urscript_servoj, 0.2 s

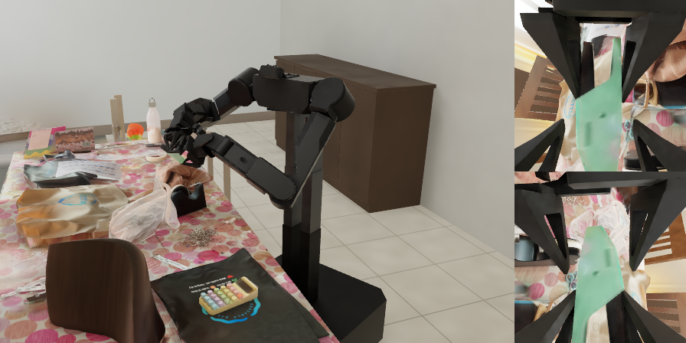R joints 20 58 -20 -129 -12 44 20, 432 -287 202, 72 46 -52, 65 -18 74, 44. L joints 41 3 -61 99 -3 -38 -38, 446 -247 200, 28 -87 -40, -64 14 -75, 68. Torso joints 80. Base. Camera 1556 1134 778, -70 -63 -34, -67 75 0
servoj([0.3497, 1.0169, -0.3565, -2.2507, -0.2085, 0.7766, 0.3531]) # right
rq_move(144) # right
servoj([0.7197, 0.0587, -1.0583, 1.7243, -0.0489, -0.6707, -0.6600]) # left
rq_move(81) # left
set_torso([0.080])
set_base([0.000, 0.000, 0.0000])

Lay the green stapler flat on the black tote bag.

rq_move(255) # right
servoj([0.7304, 0.0593, -1.0856, 1.7213, -0.0414, -0.6409, -0.6599]) # left
rq_move(82) # left
set_base([0.000, 0.000, 0.0001])
